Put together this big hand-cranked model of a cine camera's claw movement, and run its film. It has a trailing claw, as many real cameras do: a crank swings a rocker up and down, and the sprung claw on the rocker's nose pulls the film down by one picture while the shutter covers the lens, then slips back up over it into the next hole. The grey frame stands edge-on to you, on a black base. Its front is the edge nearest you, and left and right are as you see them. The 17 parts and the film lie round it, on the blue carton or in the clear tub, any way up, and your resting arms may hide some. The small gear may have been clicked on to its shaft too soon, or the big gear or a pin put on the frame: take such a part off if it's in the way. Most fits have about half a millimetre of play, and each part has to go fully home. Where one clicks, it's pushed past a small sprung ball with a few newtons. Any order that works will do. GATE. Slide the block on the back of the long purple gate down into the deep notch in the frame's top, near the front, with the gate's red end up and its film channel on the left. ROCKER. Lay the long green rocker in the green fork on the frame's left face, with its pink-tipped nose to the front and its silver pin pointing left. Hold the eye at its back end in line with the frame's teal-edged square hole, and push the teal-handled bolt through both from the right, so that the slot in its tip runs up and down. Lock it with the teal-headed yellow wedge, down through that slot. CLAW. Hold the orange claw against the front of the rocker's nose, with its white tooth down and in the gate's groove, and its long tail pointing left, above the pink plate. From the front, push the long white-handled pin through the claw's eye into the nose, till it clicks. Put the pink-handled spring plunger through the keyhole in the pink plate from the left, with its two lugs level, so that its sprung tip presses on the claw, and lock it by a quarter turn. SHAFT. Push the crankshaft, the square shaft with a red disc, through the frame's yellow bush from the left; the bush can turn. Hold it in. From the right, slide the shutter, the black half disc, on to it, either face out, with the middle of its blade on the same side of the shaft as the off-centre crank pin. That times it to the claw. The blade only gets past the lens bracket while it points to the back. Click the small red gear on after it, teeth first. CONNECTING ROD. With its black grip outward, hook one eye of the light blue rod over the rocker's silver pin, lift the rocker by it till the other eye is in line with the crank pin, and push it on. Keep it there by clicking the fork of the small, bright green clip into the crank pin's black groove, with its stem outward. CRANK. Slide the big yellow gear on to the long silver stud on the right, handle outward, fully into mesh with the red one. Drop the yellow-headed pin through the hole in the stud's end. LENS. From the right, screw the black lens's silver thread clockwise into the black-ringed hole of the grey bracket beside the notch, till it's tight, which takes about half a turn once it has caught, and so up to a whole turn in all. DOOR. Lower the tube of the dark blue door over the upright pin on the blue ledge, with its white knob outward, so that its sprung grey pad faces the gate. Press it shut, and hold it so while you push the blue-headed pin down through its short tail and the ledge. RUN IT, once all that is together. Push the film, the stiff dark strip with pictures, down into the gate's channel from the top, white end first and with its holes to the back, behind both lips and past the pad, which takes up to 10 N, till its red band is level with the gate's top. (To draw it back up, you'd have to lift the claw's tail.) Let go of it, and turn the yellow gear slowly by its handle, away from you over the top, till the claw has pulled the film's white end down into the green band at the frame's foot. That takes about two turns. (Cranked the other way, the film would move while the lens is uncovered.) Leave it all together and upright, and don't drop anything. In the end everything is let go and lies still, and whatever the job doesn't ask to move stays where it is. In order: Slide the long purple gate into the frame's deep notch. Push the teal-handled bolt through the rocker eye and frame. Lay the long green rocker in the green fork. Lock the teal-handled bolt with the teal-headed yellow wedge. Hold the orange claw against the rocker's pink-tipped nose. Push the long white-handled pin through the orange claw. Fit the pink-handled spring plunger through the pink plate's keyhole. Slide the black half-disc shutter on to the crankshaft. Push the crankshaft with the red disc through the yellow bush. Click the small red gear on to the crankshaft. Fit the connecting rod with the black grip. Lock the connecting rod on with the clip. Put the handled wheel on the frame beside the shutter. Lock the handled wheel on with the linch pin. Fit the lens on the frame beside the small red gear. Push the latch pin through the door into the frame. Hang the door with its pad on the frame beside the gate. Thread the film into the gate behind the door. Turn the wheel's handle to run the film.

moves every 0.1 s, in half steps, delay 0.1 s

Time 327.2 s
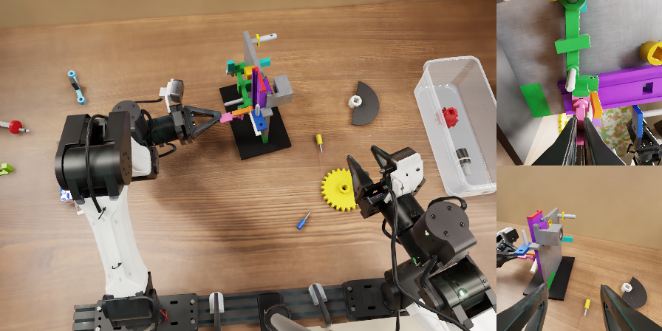C569 R545663319461516591592501539044 L482695357596500527505402481007

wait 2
L504498500
L508498502
L510498503
L510498503
L510498503
L510498503
L510498503
L510498503
L510498503
L510498503
L510498503
L510498503
L510498503
L510498503
L504496502518502505500
L500494502533502512500
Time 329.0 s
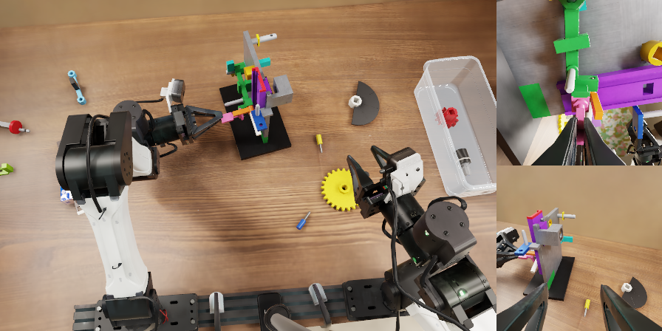C569 R545663319461516591592501539044 L482695357596500527506402481007

L500494502547502514500
L502492502559500517500
L506494500561502517500
L508494498559502517500
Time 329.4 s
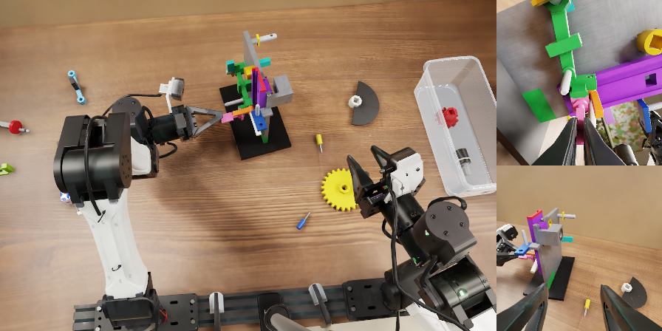C569 R545663319461516591592501539044 L482694357596502527512408462007

L508494498559502515500
L508494496561502515500
L508496496559502515500
L508496496559502517500
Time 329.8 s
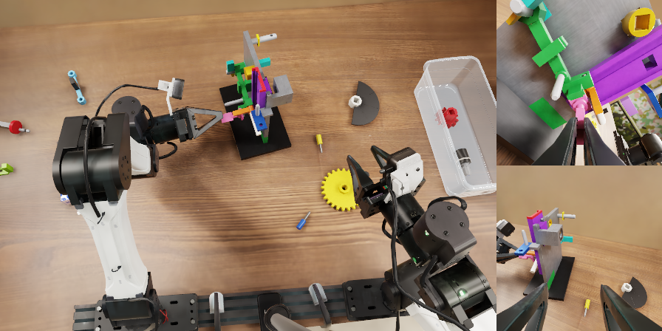C569 R545663319461516591592501539044 L482694356596502527518422441007

L508496496559500517500
L508496496561500517500
L508496496559500515500
L508498496559502515500
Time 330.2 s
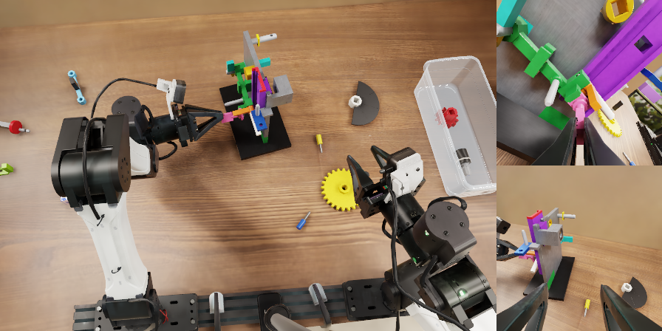C569 R545663319461516591592501539044 L483693355596502527523441423007

L508498496559502515500
L508498496559502517500
L508498496559500517500
L508498496559500517500
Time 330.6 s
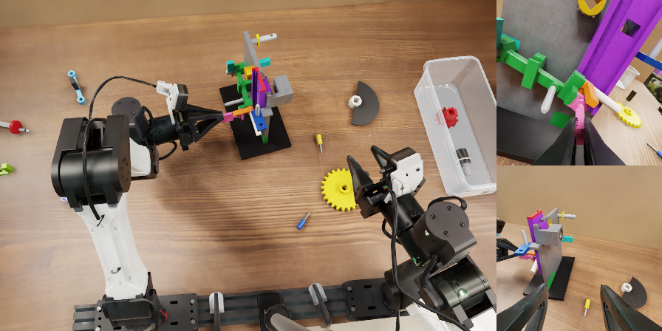C569 R545663319461516591592501539044 L483693354596502528527464410007

L508498496559500515500
L508498496559500515500
L508500496557500515500
L508502496557502515500
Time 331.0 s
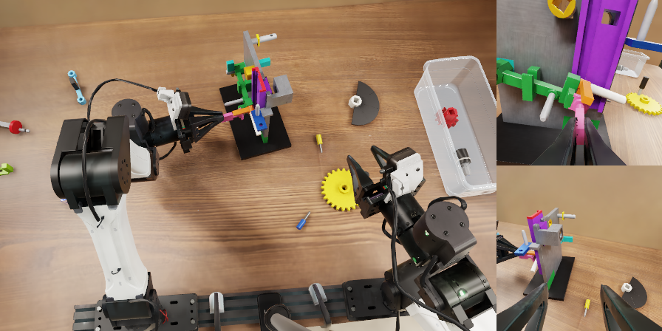C569 R545663319461516591592501539044 L483693353596502529529490405007

L508502496557502517500
L506502496557500517500
L506502496543500512500
L506502498528500507500
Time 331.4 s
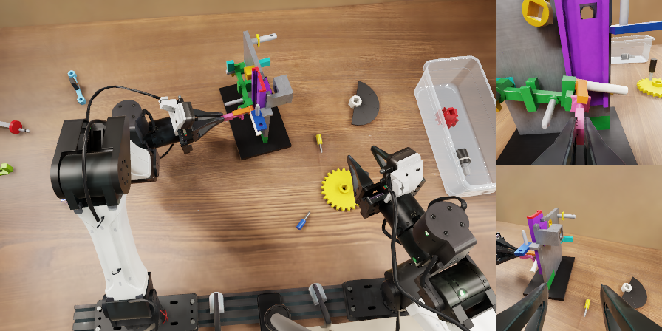C569 R545663319461516591592501539044 L483694352596502529528515405007

L506502500516500505500
L506502500512502503500
L506502500508502502500
L506502500506500500500
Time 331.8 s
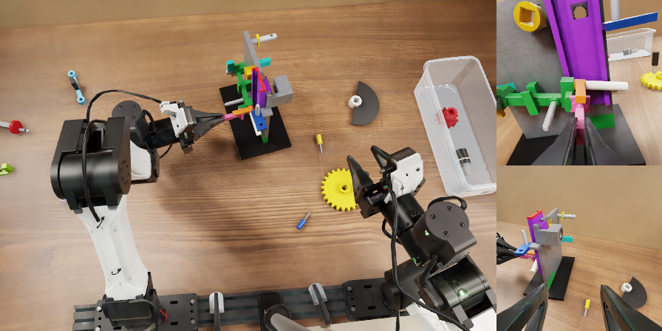C569 R545663319461516591592501539044 L483694352596502529528520406007

L506500500506500500500
L506502500
L506504500
L506504500
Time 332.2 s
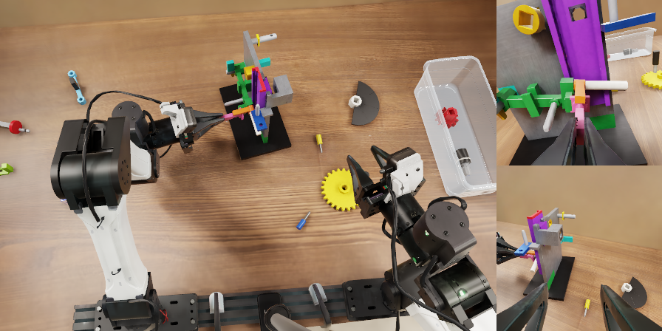C569 R545663319461516591592501539044 L484693352596502529528522407007

R504494508488504507500 L504500500
R507488516475510515500 L500498500
R507486524465514520500 L500498500500500500514
R509490528461518524500 L502498500500500500511
R508492532460520528500 L500498500500500500505
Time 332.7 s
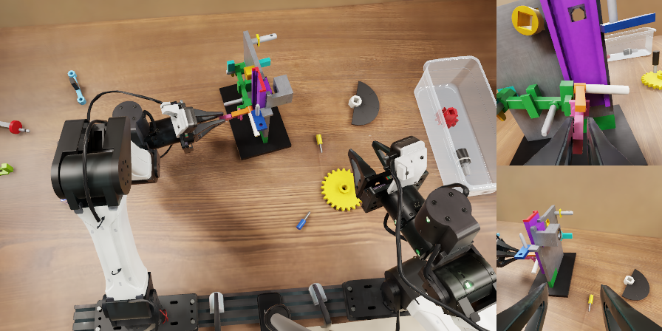C569 R545661321464527589593512534044 L485693352596502528527523406019

R510490535460524528500 L492502502
R510494535462524528500 L462502492498496500500
R510494537465526526500 L433500482498494500500
R511498529475522521500 L435500483498494500500
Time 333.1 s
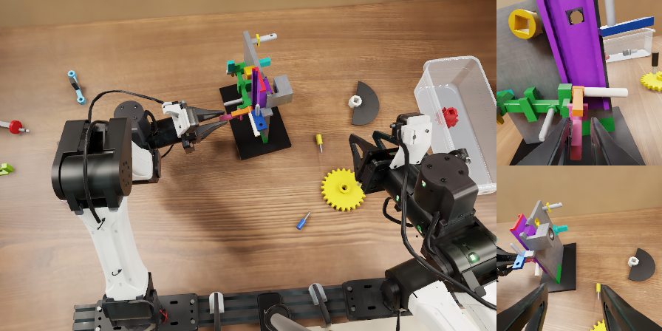C569 R546658326469542585593529520044 L482693351595502531530521407018

R510498531475524521500 L448484465496484498500
R512500535471526521500 L465470446494474498500
R514500545467530522500 L467458438490462495500
R514504547467532522500 L463452450488452495500
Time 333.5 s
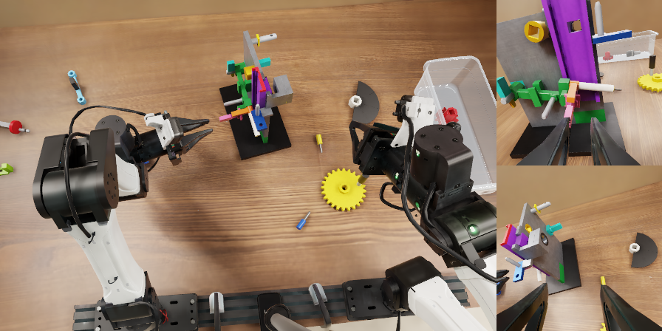C569 R546657331473552581592540505044 L477688342592502540539519410018

R514508547467534524496 L462456456486448495507
R514506547469536524500 L462458460484446495507
R515510549469538522500 L464460464484446495509
R517512551469540520500 L464460466486448495505
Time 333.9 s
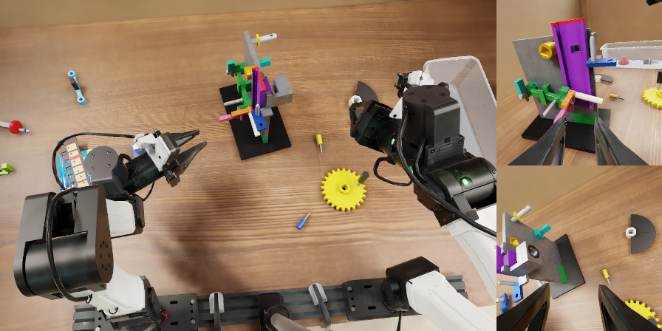C569 R546659339479565573586548482041 L474679332579505561560512421027

R519518551469540520500 L466464470490450495507
R519516551471542521500 L465468472492454496505
R519520551473542519500 L469472474490458495508
R519526553473542517500 L469472474490460495506
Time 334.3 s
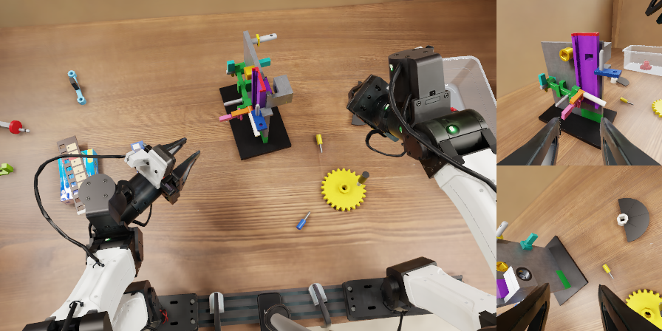C569 R547661347485576563576550458041 L471672324564508576576507435037

R521530551471544515500 L469468474492460496508
R523534551471546515500 L469468474494458496505
R523538551473546515500 L467456472494456496500
R525542551473546513500 L461444472496452496500
